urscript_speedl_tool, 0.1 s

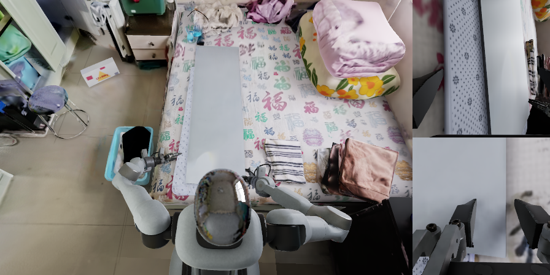R 229 1428 505, -22 87 44, 96 26 -4, 42. L -201 1408 655, 83 39 40, 45 -89 -7, 98. Camera 1620, -1 87 49, 100 1 0

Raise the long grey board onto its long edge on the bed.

speedl(in_tool([0.011, 0.004, -0.021, 0.65, -0.01, 0.28]), a=5) # right
rq_move(71) # right
speedl(in_tool([0.000, 0.000, 0.000, 0.00, 0.00, 0.00]), a=5) # left
rq_move(0) # left
